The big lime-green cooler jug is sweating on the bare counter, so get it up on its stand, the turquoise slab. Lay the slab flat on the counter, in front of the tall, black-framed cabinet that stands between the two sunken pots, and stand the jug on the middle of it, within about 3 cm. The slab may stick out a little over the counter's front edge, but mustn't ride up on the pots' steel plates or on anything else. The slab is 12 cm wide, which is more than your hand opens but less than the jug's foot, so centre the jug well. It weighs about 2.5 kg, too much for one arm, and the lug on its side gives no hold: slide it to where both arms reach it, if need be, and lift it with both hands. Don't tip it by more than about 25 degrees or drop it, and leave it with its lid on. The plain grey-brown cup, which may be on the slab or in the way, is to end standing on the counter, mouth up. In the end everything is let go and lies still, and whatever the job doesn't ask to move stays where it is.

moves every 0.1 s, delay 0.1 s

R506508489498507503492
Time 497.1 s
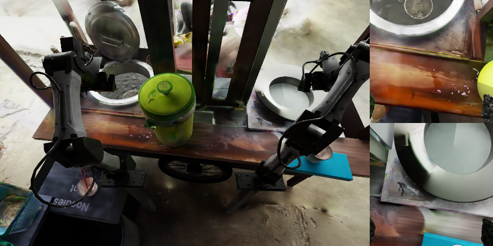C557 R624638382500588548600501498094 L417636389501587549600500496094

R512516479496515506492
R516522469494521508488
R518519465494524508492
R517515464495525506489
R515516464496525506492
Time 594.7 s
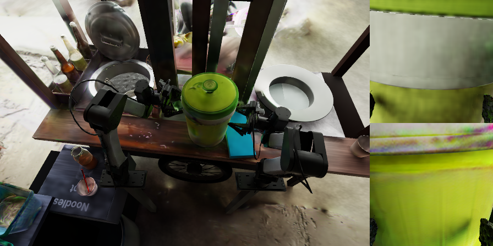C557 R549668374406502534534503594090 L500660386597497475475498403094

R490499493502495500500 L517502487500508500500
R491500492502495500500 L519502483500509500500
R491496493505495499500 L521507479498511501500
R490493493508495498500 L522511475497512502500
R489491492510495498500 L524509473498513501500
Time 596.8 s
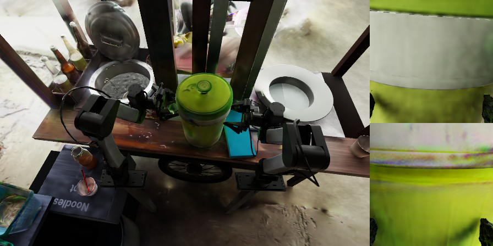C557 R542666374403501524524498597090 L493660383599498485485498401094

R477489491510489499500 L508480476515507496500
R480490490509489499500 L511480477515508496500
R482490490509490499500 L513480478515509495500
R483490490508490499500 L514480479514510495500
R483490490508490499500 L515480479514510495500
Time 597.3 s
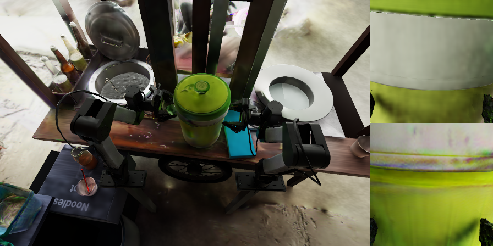C557 R541666375402502522522497598090 L492660382599498488487498401094

R483490490508490499500 L515480479515510495500
R483490490508491500500 L515480479514510495500
R483490489508491500500 L515480479514510495500
R483490489508491500500 L515480479515510495500
R483490489508491500500 L515480479515510495500
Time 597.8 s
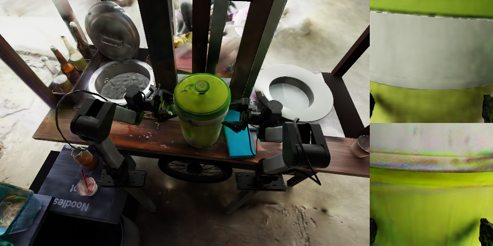C557 R541666375402502522522497598090 L492660382599498488488498401094

R483490489508491500500 L515480479514510495500
R483490489508491500500 L515480479514510495500
R483490489508491499500 L515480479515510495500
R483490489508491499500 L515480479515510495500
R483490489508491500500 L515480479515510495500
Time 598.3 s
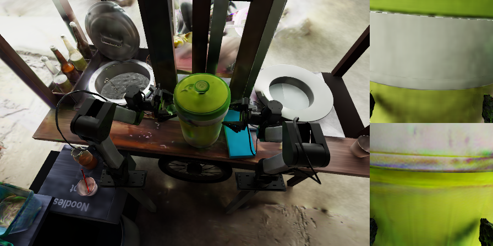C557 R541666375402502522522497598090 L492660382599498488488498401094

R483491489508491500500 L515480479515510495500
R483490489508491500500 L515480479515510495500
R483490488508491500500 L515480479515510495500
R483490488508491500500 L515480479514510495500
R483490488508491500500 L515480479515510495500
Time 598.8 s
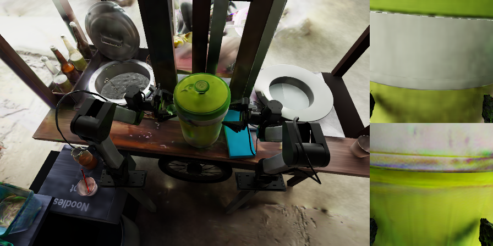C557 R541666375402502521521497598090 L492660382599498488488498401094

R477488488509488500500 L508479476515507495500
R470485488509485500500 L500478473515505496500
R464482488509483500500 L494478471515503496500
R462480488509482500500 L492477472515502497500
R463482488508481500500 L492478473515502497500
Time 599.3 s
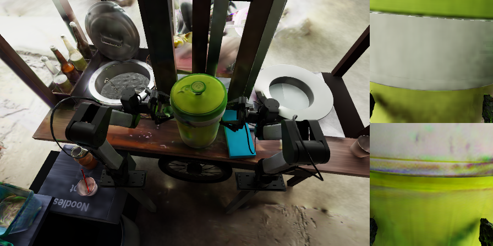C557 R536665375401502516516497599090 L487660379600499495495498400094

R462484488509481500500 L492478473515502497500
R462485487510480500500 L492479474516502497500
R462486486510480500500 L492479474516503497500
R461488484509480501500 L492480474516503498500
R461489483509480501500 L492480474515503498500
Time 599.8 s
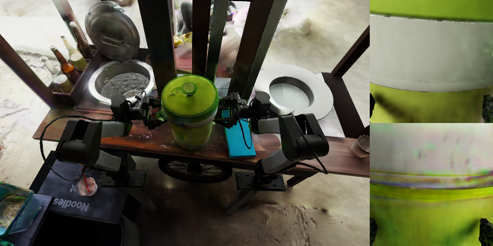C557 R528663377400502504504497600090 L478660375600499507507498400094

R460489481509479501500 L491481473515503499500
R459489480509479501500 L491481473515503499500
R459490479508478502500 L491482473515503500500
R458491479507478502500 L491483473514503500500
R460491478507478502500 L493484474514504501500
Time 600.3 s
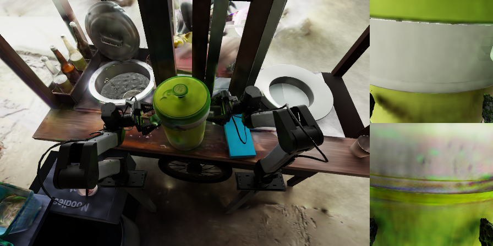C557 R519663378400503493493495600090 L470660370598499520520500402094

R461491476507479502500 L495485475513505501500
R468491475507482502500 L501485478513508501500
R469491474506482502500 L502485479512509501500
R469491474506482502500 L503485479512509502500
R470491474506483502500 L503485479512510502500
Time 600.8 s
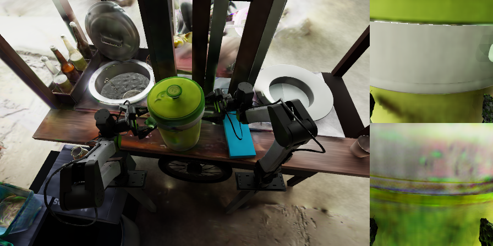C557 R514663379401503486486495599090 L466660368596499528528501404094

R471491473506483502500 L504485480512510502500
R473491473506484502500 L505485481512511502500
R475489472507484503500 L507487481510512502500
R478487472508485503500 L508489482508512502500
R480486472509485504500 L510492482506513501500
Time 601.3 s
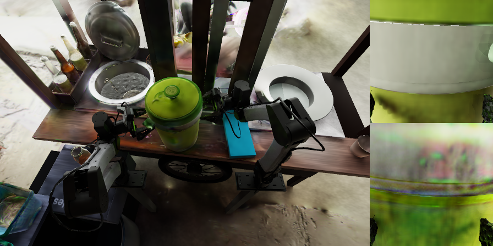C557 R513662379401504484484495599090 L465659367595499530530501405094

R480484472510485504500 L510494482503514501500
R480484472510485504500 L510494482504514501500
R480484472510485504500 L510493481504514501500
R480484472510485504500 L510492481505514501500
R480484472510485504500 L510492481505514501500
R481484472510485504500 L510492481505514501500
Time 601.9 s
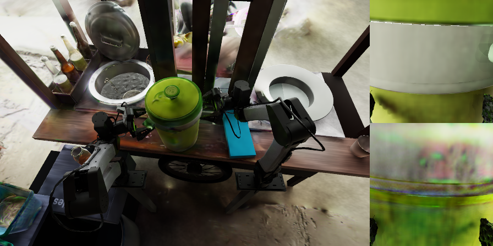C557 R513662379401504484484494599090 L465659367595499530530501405094

R480484472510485504500 L510492481505514501500
R480484472510485504500 L510492481505514501500
R481484472510485504500 L510492481505514501500
R480482472511485504500 L510491481506514502500
R480480472513485505500 L510489481507513502500
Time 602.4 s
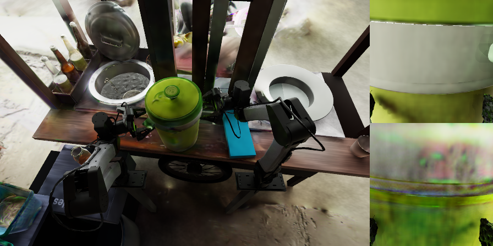C557 R513662379401504484484494599090 L465659367595498530530501405094

R481478472514485505500 L510488482508513502500
R481477471515485506500 L510488483508513502500
R481475471515485506500 L510486484509513502500
R481473471516484506500 L510485484510513502500
R481471471518484507500 L510483484511513502500
R481470470519484507500 L510482484513513502500
R481470471519484507500 L510482484513513502500
R481470471519484507500 L510481484513513503500
